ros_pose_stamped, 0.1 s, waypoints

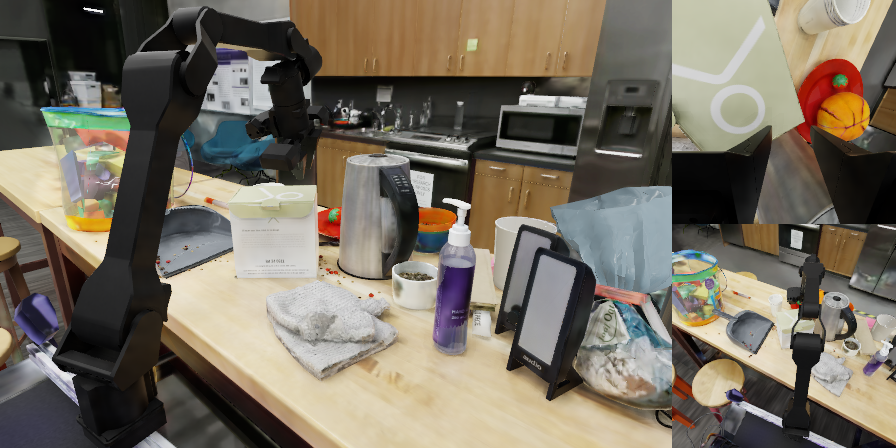R 463 112 197, 38 12 -92, 90 21 39, 35. Camera -163 -399 362, 78 54 -33, 57 -82 -1
pose: {position: {x: 0.4629, y: 0.1116, z: 0.1972}, orientation: {x: 0.606, y: 0.769, z: 0.166, w: 0.114}}
gripper: {position: 0.0355}

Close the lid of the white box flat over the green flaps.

pose: {position: {x: 0.4949, y: 0.1025, z: 0.1909}, orientation: {x: 0.384, y: 0.899, z: 0.121, w: 0.172}}
gripper: {position: 0.0360}
